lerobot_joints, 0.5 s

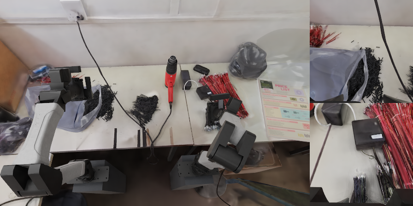R joints -34 82 35 -8 -26 -31, 281 -393 30, 68 7 -73, 10 -100 -1, 39. L joints 0 72 69 -42 0 -1, 331 270 215, 71 0 -70, 1 -100 2, 74. Camera -109 -43 877, 50 -3 -87, -6 -100 1
{"right_j1.pos": -33.6, "right_j2.pos": 81.8, "right_j3.pos": 35.3, "right_j4.pos": -8.0, "right_j5.pos": -25.7, "right_j6.pos": -30.9, "right_grip.pos": 52, "left_j1.pos": 0.0, "left_j2.pos": 72.2, "left_j3.pos": 69.3, "left_j4.pos": -41.7, "left_j5.pos": 0.2, "left_j6.pos": -1.1, "left_grip.pos": 100}

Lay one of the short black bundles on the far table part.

{"right_j1.pos": -33.6, "right_j2.pos": 83.1, "right_j3.pos": 34.3, "right_j4.pos": -6.0, "right_j5.pos": -25.7, "right_j6.pos": -30.8, "right_grip.pos": 52, "left_j1.pos": 0.0, "left_j2.pos": 72.2, "left_j3.pos": 69.3, "left_j4.pos": -41.7, "left_j5.pos": 0.2, "left_j6.pos": -1.1, "left_grip.pos": 100}
